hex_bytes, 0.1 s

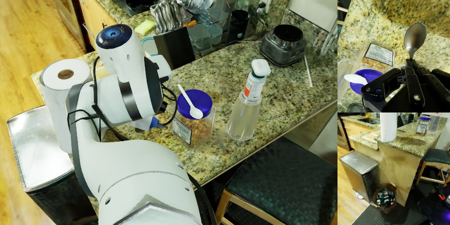R -58 624 520, 13 95 28, -92 1 39, 5. Camera 825, 0 77 64, 100 0 0

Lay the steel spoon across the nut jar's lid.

77A7847F97D480076AFF9
